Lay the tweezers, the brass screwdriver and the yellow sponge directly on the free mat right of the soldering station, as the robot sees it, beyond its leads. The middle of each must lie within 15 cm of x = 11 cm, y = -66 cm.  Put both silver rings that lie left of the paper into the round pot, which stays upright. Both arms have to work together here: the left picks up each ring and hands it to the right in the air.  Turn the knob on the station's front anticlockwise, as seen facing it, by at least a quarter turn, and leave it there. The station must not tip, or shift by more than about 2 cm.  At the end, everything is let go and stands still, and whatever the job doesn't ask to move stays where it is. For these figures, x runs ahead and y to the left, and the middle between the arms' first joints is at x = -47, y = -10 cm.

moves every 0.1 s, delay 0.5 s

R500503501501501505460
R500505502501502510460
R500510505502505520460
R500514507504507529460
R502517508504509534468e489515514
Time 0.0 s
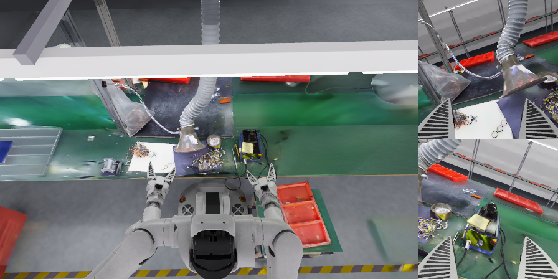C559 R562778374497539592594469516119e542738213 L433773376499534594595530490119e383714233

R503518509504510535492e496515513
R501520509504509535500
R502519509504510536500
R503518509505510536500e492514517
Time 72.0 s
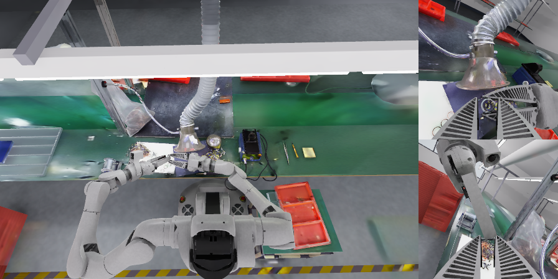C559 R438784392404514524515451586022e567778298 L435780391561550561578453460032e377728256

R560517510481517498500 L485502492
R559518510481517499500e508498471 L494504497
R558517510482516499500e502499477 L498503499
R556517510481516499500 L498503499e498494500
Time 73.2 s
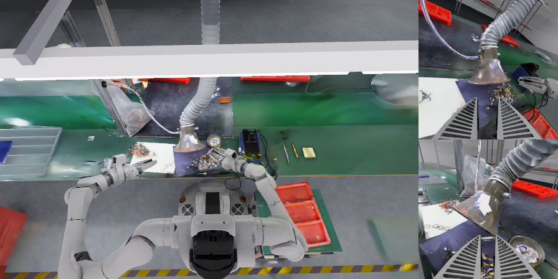C559 R500798413433540563568497574022e575777279 L420774382562550560578452460032e377722249

R501501514501504501500
R499499504
hold
hold
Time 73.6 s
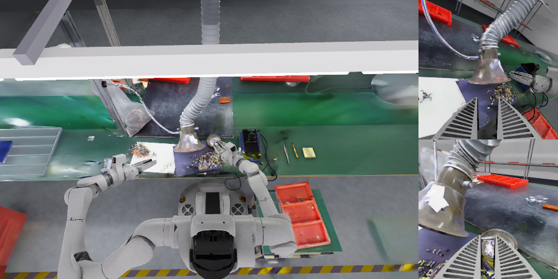C559 R504806430447541574581499559022e565779284 L420774382562551561578453460032e377722249

hold
R497506505
R494513508
R492516511
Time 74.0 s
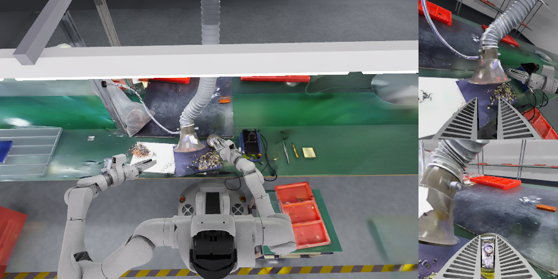C559 R504807435450539577584499555022e561780286 L420774382562550561578453460032e377721249

R492518513
R495515509
R498511505
R500505502500500500514
R500500501500500500510
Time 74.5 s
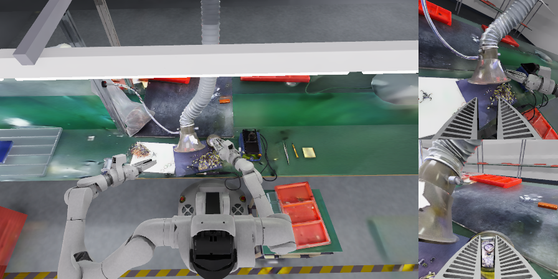C559 R502812437450540577584500555022e560780287 L420774382562550561578453460032e377721249

R499498501500500500505
hold
hold
hold
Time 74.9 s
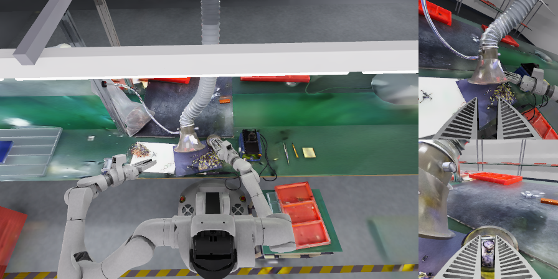C559 R501817439450540577584500555027e559779289 L420774382562550561578453460032e377721249

hold
hold
hold
hold
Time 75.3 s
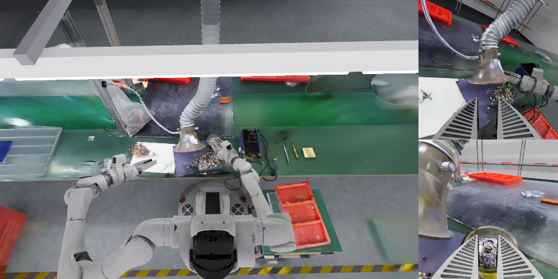C559 R501817440450540577584500555032e559779289 L420774382562550561578453460032e377721249

R503492496
R505484492
R510476484
R513470476
R513470464
R513473456
R509482462
R505490472
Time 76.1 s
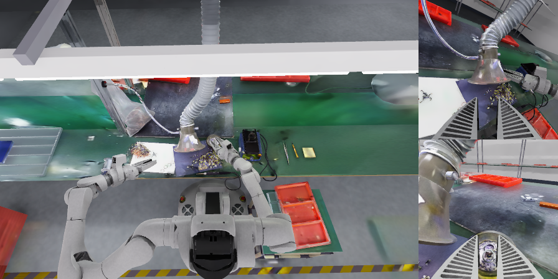C559 R503810437451539578584499554032e560779286 L420774382562550561578453460032e377721249

R502497485
R500501494
R499502497
R499501498
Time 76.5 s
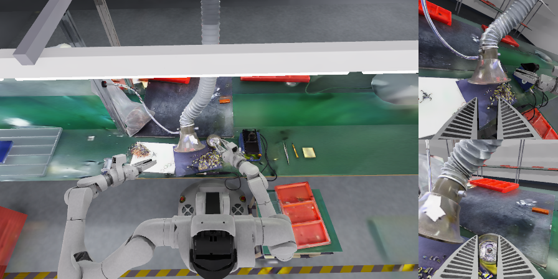C559 R509798424451539578584498554032e564779278 L420774382562550561578453460032e377721249

R499501498
R499501498
hold
hold
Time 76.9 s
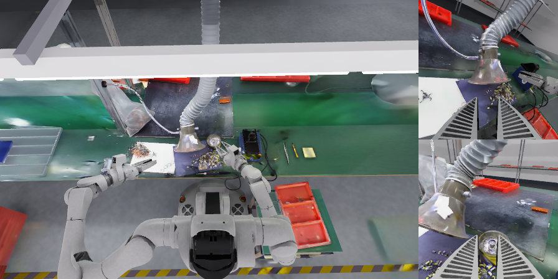C559 R509797421451539578584499554032e565779274 L420774382562550561578453460032e377721249

hold
hold
hold
hold
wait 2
